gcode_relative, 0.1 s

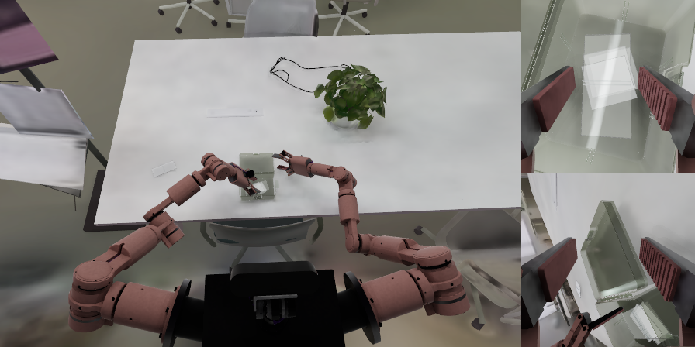R 615 -84 65, 53 64 -55, -43 -36 -83, 57. L 513 14 34, 12 -51 -85, -97 -23 0, 57. Camera -112 32 1236, 49 -3 -87, -5 -100 1

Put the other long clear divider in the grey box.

T1 G91 G1 X0.0 Y0.0 Z0.0 A0.0 B0.0 C0.0 S57.1
T2 G91 G1 X-0.4 Y0.4 Z6.7 A0.0 B0.0 C0.0 S57.0
